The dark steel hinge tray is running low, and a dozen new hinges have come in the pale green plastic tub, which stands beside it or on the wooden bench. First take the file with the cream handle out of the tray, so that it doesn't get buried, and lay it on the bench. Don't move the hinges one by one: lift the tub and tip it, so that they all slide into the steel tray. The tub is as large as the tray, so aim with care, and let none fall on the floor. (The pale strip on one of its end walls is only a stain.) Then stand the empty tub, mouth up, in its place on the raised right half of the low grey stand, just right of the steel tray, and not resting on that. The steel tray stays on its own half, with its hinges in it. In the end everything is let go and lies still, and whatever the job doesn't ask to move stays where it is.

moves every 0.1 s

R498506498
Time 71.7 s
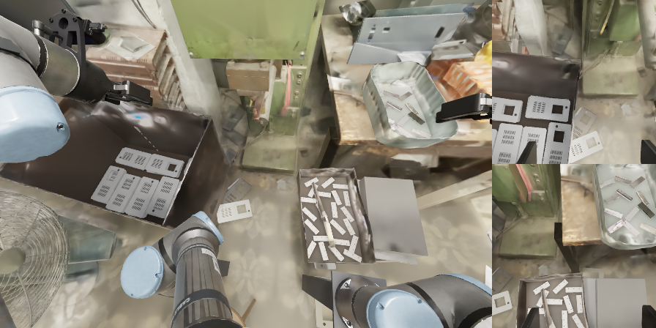C562 R598586312506588547599499488087 L424587339508587549599500485088

R497512496
R492531491498499500500
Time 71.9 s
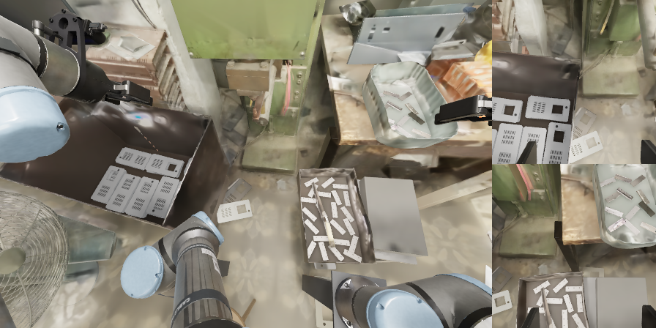C562 R598588311506588547599499488087 L424587339508587549599500485088

R487546486497499500500
R481568480494498500500
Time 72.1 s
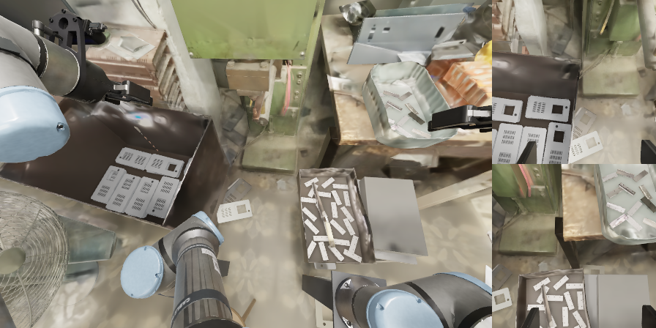C562 R596593309506589546599499488087 L424587339508587549599500485088

R477584475492497501500
R474596471490497501500
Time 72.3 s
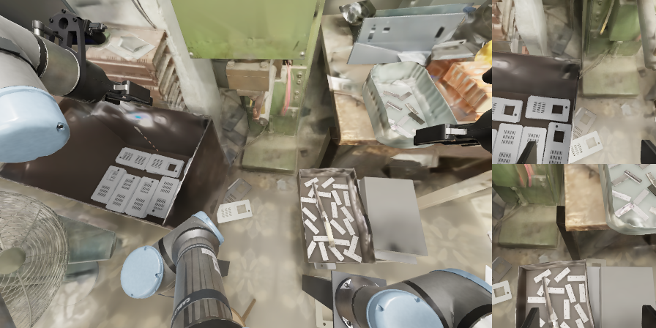C562 R594602307506590543599499490087 L424587339508587549599500485088

R472602469488496501500
R471606467487496501500
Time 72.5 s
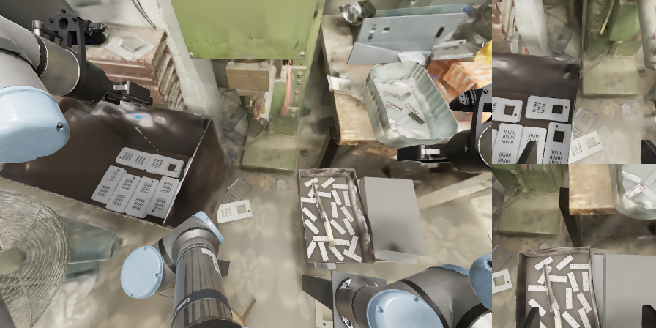C562 R591615303505592539600499491087 L424587339508587549599500485088

R471608466486495501500
R471609466485495501500
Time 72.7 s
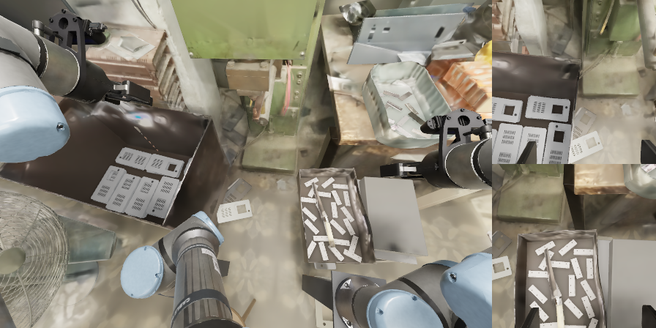C562 R588624300504594534600499493087 L424587339508587549599500485088

R471609465484495501500
R471609466484495501483
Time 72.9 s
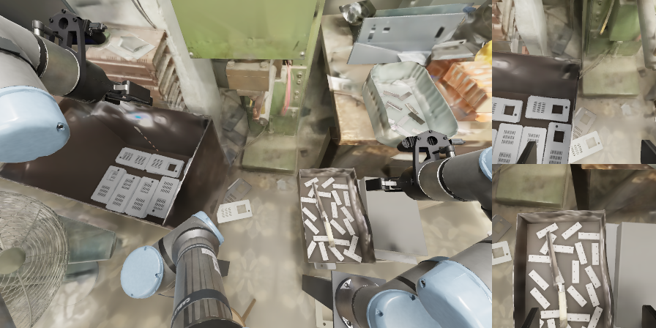C562 R584641295503596527600499495087 L424587339508587549599500485088

R472609466484495501483
R474610468485495501471
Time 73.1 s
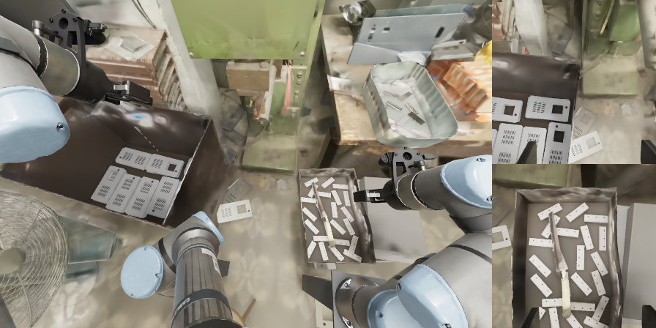C562 R580654291502598520600499498082 L424587339508587549599500485088

R476611470485495501471
R479613473486495501470
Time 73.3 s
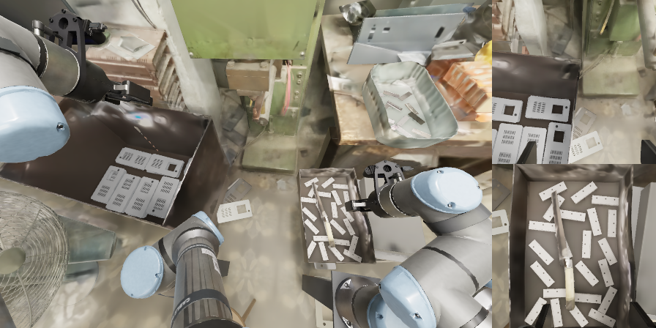C562 R577668287501599514600499500066 L424587339508587549599500485088

R482614476487496501477
R485614479488496501485
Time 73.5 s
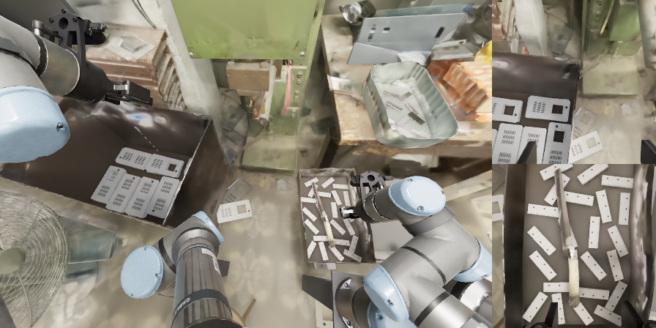C562 R574682285501600508600499502055 L424587339508587549599500485088

R488615481489497501489
R493586485492497501500
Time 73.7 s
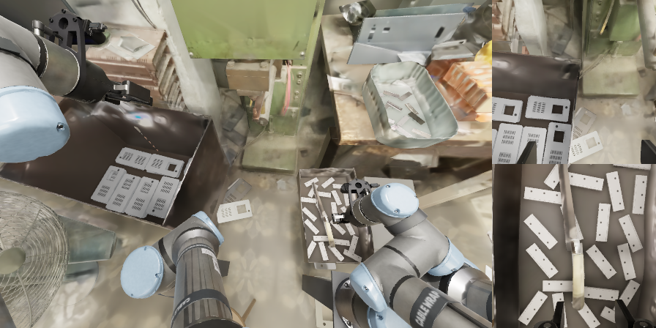C562 R573695283500600504600500503047 L424587339508587549599500485088

R497558489495498500500
R499534492497499500500
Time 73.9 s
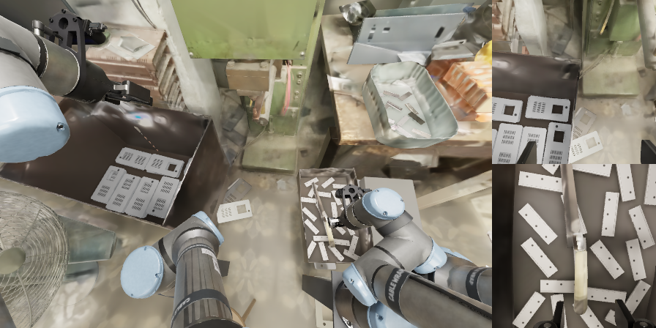C562 R572704281500600501600500504047 L424587339508587549599500485088

R500517496
R499508498
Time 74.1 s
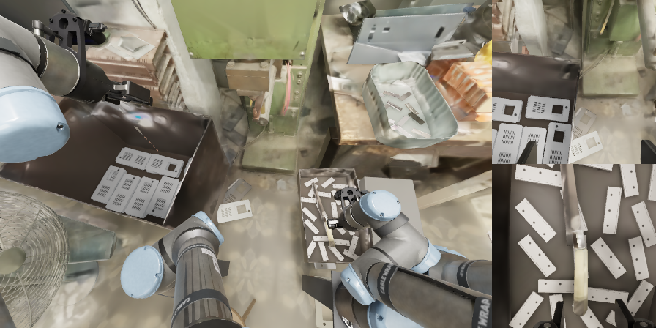C562 R572706281500600500600500504047 L424587339508587549599500485088

R499504499
hold
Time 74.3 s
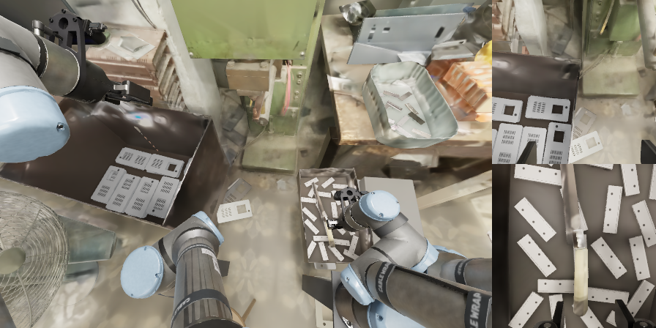C562 R572707281500600500600500504047 L424587339508587549599500485088

hold
hold
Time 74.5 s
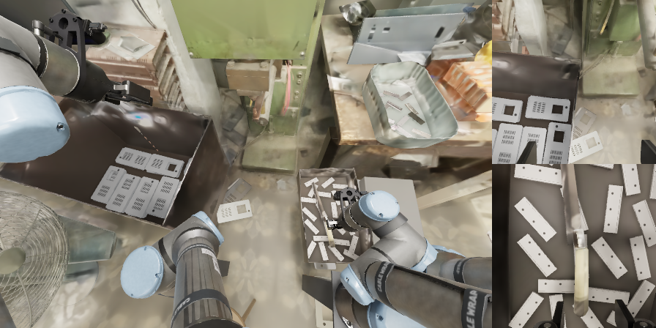C562 R572707280500600500600500504047 L424587339508587549599500485088

hold
hold
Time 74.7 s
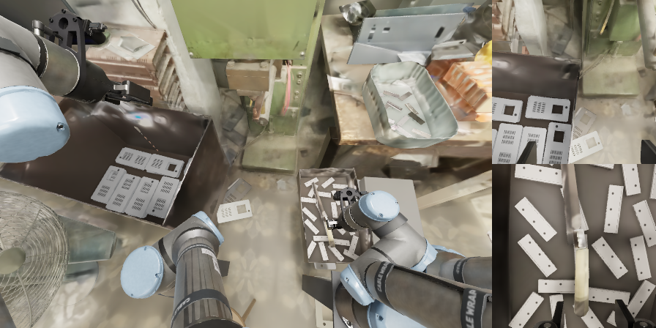C562 R572707281500600500600500504047 L424587339508587549599500485088

hold
R500506502
R500512504499500500500
R499530508497500500500
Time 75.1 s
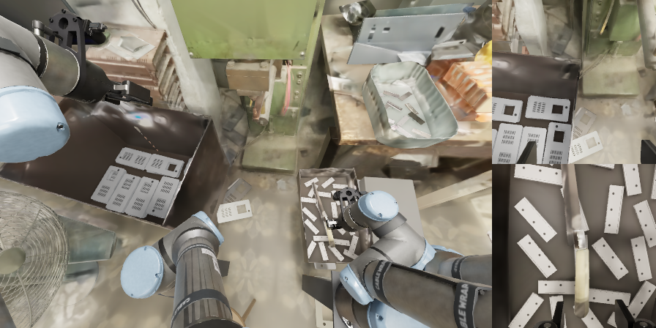C562 R572708281500600500600500504047 L424587339508587549599500485088

R499545511495500500500
R498560513493500500500
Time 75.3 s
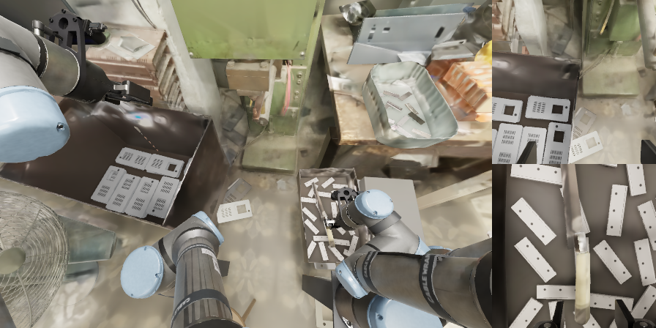C562 R572713282500600498600500504047 L424587339508587549599500485088

R498570513491500500500
R499568509492501500500
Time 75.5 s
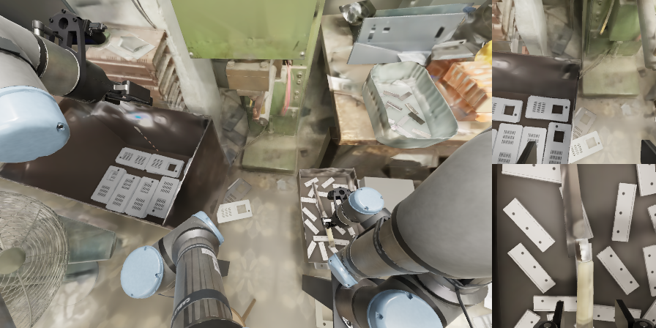C562 R571720284501600494600500504047 L424587339508587549599500485088

R500563505494501501500
R500551501496500501500
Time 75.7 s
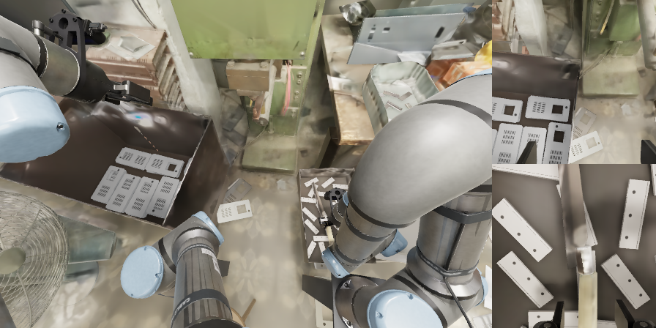C562 R571728285500600491600500504047 L424587339508587549599500485088

R500540499
R500526499499500500460
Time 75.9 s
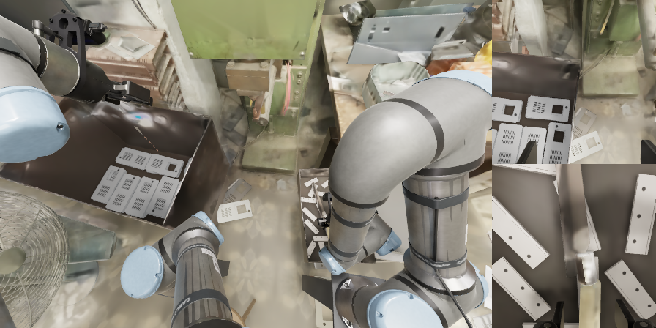C562 R571733285500600490600500504047 L424587339508587549599500485088

R500516499500500500460
R500508499500500500460
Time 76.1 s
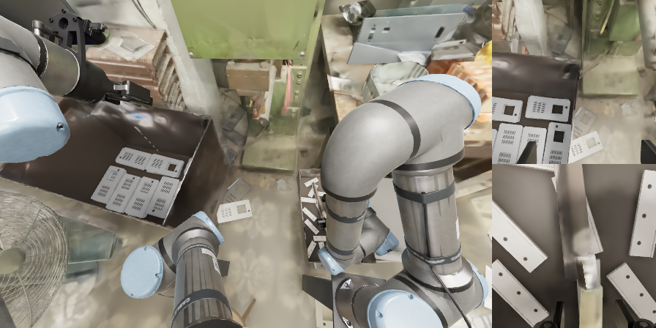C562 R571736284500600490600500504042 L424587339508587549599500485088

R500504500
R500502500500500500462
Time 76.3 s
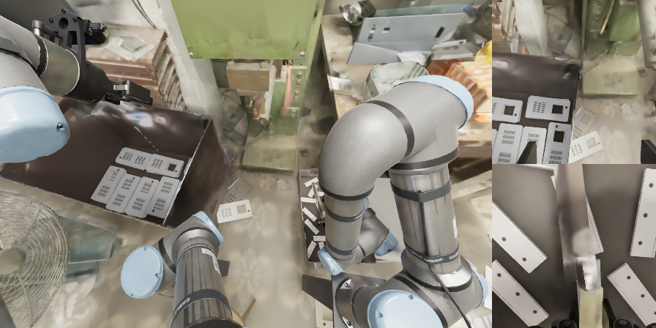C562 R571736284500600490600500504022 L424587339508587549599500485088

R500501500500500500476
R500493500500500500479
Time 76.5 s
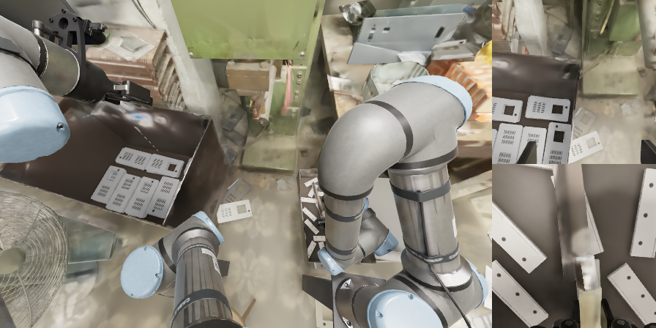C562 R571736284500600490600500504021 L424587339508587549599500485088

R500485500500500500479
R501462501500500500479
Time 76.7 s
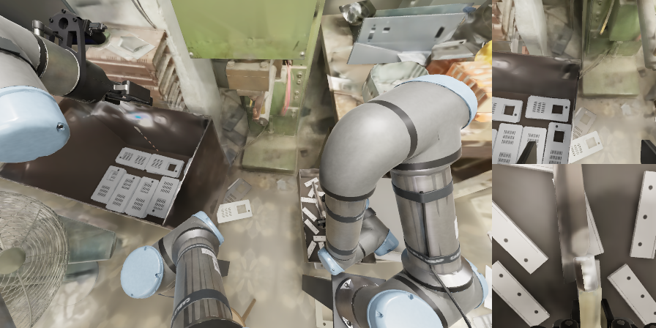C562 R571735285500600490600501504021 L424587339508587549599500485088

R501441500
R501424501
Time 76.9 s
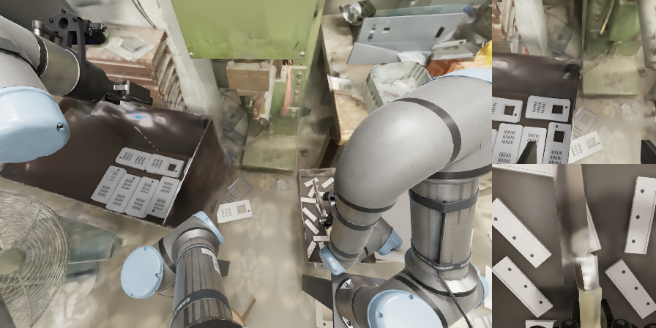C562 R571729285500600490600501504021 L424587339508587549599500485088

R502413501
R502423500
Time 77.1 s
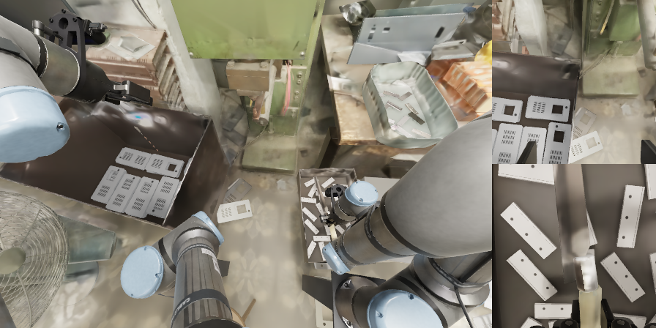C562 R571719286500600490600501504021 L424587339508587549599500485088

R503436499
R502457498
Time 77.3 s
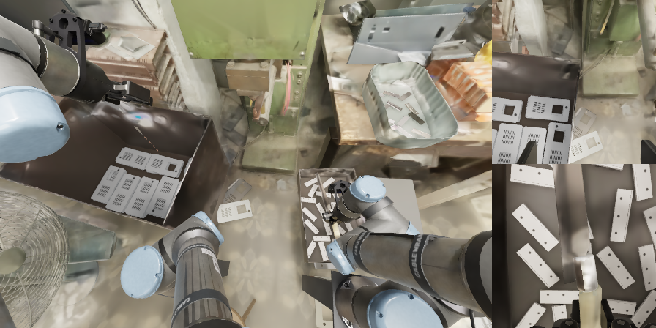C562 R571710286500600490600501504021 L424587339508587549599500485088

R502474498
R502486498
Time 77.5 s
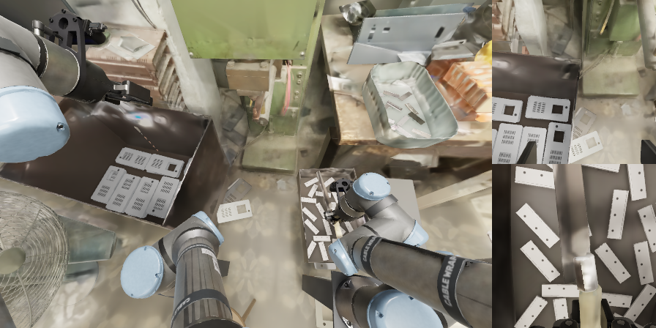C562 R571707286500600490600501504021 L424587339508587549599500485088

R501493499
R501496499
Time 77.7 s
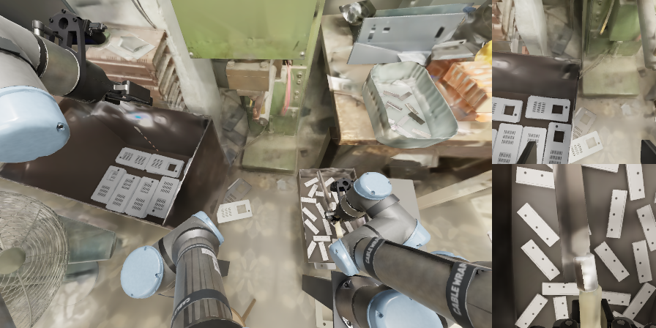C562 R571706286500600490600501504021 L424587339508587549599500485088

R501498499
hold
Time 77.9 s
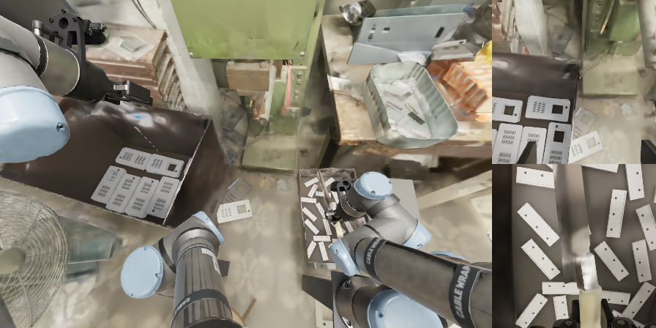C562 R571705285500600490600501504021 L424587339508587549599500485088

hold
hold
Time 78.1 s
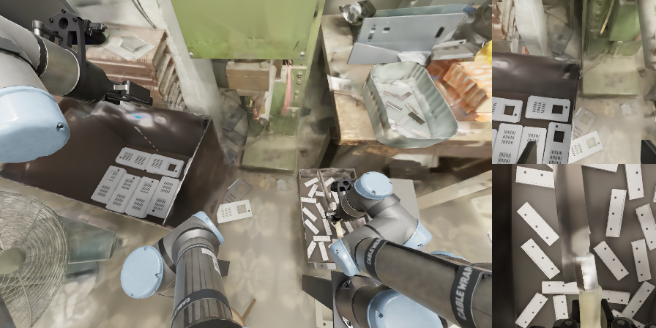C562 R571705285500600490600501504021 L424587339508587549599500485088

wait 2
R500494502
R501487504
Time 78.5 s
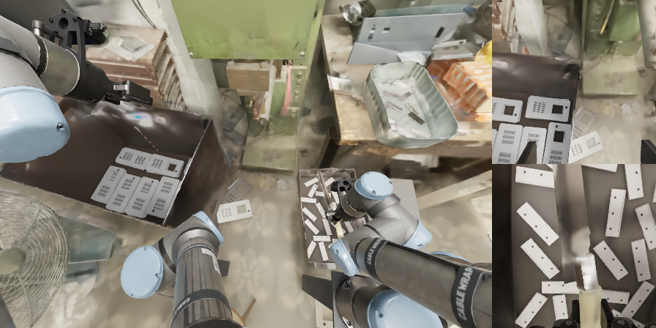C562 R571705285500600490600500504021 L424587339508587549599500485088

R502468510
R504452515
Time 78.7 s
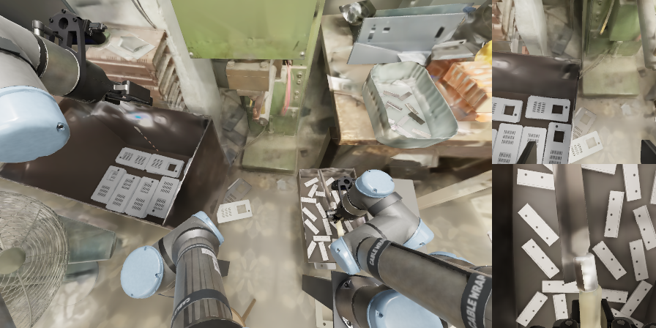C562 R572702286500600490600500504021 L424587339508587549599500485088

R508433527500501499490
R512419538500502498490
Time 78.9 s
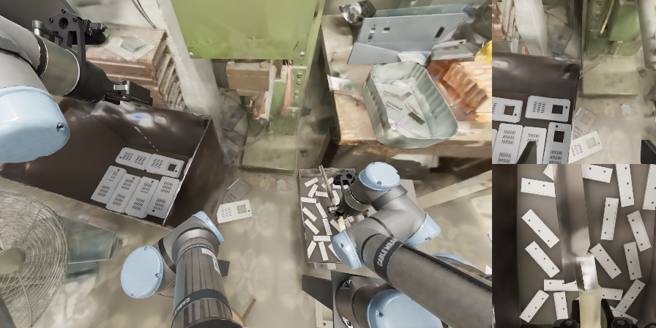C562 R572695289500600490600500504021 L424587339508587549599500485088

R518419555500504497490
R523422569500505496490
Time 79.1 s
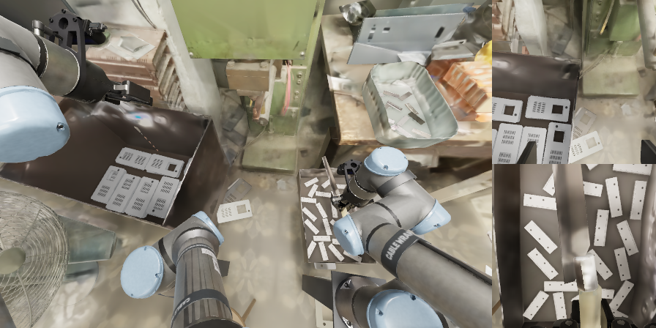C562 R574685295501600490600499502021 L424587339508587549599500485088

R528438583500506496490
R532454594499507495490
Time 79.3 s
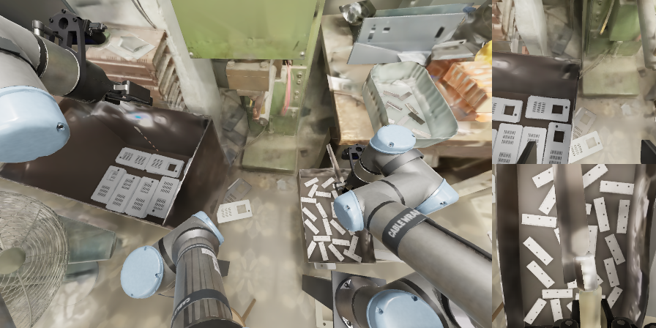C562 R577677305503599490600497500021 L424587339508587549599500485088

R534472602499508494490
R535485607499508494490
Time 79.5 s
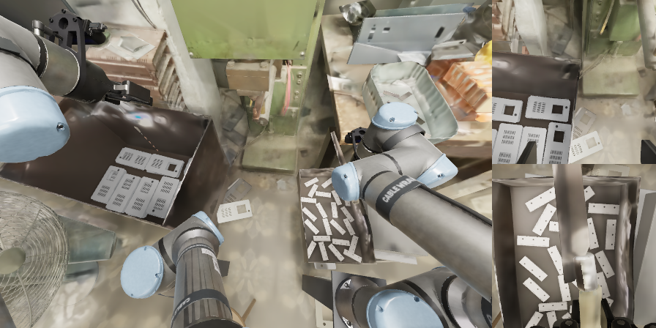C562 R580672317505599490600495497021 L424587339508587549599500485088

R536495609499509493490
R536500610499509493490
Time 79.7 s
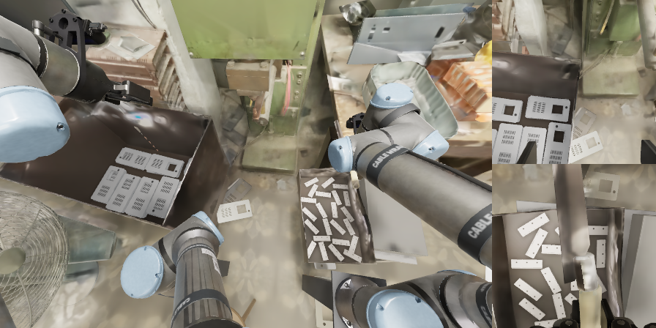C562 R584671330507599489599492493021 L424587339508587549599500485088

R537503611499509493490
R537504611499509493490
